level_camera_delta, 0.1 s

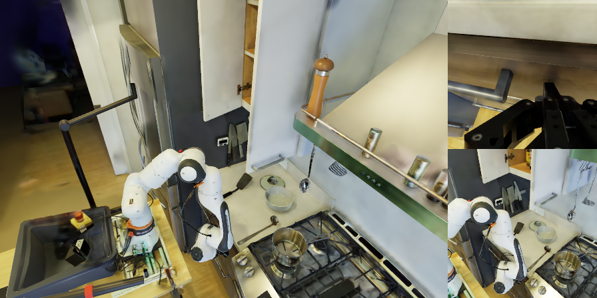R 9 1380 913, 40 70 59, 64 24 -73, 0. Camera 1290, 0 59 81, 100 0 0

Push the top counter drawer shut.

R517504512504501498499
